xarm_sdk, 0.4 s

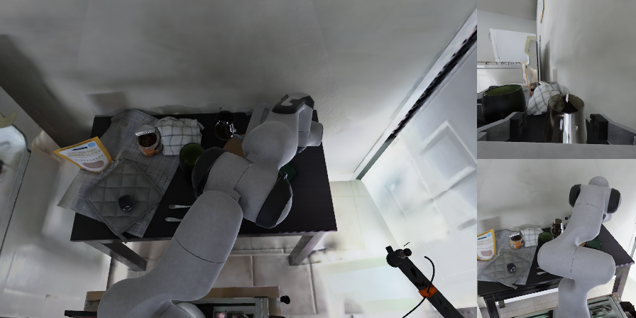R 647 -168 117, 28 93 -21, 96 -29 -1, 77. Camera 1 -162 1105, 46 0 -89, 0 -100 0
arm.set_servo_cartesian([646.7, -167.9, 116.6, -177.7, -77.8, 70.7])
arm.set_gripper_position(839)

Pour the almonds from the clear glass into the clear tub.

arm.set_servo_cartesian([658.2, -164.8, 113.1, -179.1, -79.8, 71.1])
arm.set_gripper_position(848)
